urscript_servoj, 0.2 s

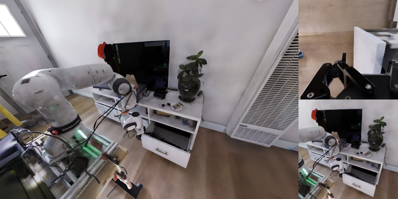R joints -25 89 3 -102 8 197 57, 392 -162 249, 9 -2 -100, 100 0 9, 70. Camera -98 -589 1121, 72 44 -54, 48 -87 -7
servoj([-0.4340, 1.5551, 0.0555, -1.7745, 0.1373, 3.4296, 1.0011])
rq_move(49)

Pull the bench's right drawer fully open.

servoj([-0.5226, 1.5638, 0.0555, -1.8911, 0.0783, 3.5395, 0.9611])
rq_move(50)
